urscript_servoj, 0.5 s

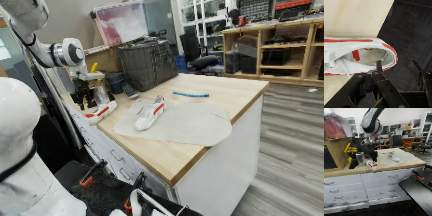R joints 31 29 9 -106 5 122 -63, 430 389 110, -26 -4 -97, -96 -13 26, 47. Camera -26 -420 431, 73 51 -46, 47 -86 -21
servoj([0.5345, 0.5086, 0.1610, -1.8565, 0.0817, 2.1264, -1.0919])
rq_move(119)

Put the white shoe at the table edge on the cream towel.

servoj([0.5395, 0.5754, 0.1670, -1.9313, 0.0780, 2.2857, -1.0780])
rq_move(121)
